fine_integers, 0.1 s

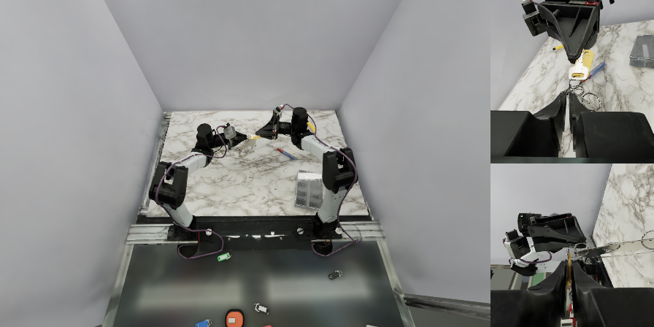R 402 -21 244, 18 98 -8, 14 -11 -98, 3. L 391 44 226, 28 -96 1, -93 -28 -25, 3. Camera -169 50 952, 50 -1 -87, -1 -100 0
40223,-2115,24361,-16565,211,-2600,316,39121,4413,22575,13159,-12645,15979,295

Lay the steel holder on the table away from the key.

39723,-2216,24596,-16504,104,-2725,0,39426,4317,23215,13251,-12514,16129,0
